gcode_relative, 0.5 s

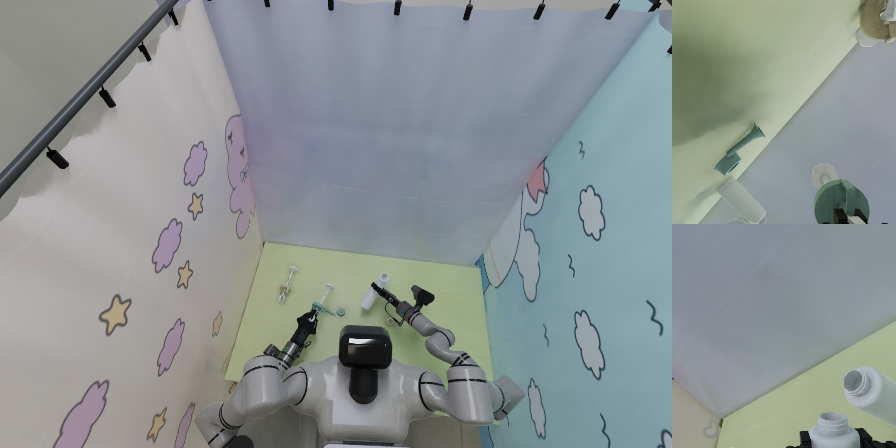R 395 -83 126, 71 54 -45, 2 -65 -76, 42. L 284 160 129, 89 -44 -11, 38 58 72, 7. Camera -91 44 1321, 55 3 -84, 4 -100 -2

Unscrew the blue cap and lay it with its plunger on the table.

T1 G91 G1 X-44.9 Y-111.7 Z3.9 A-19.6 B-23.2 C-6.9 S28.3
T2 G91 G1 X60.8 Y12.0 Z-11.6 A32.8 B-11.2 C-5.3 S0.0
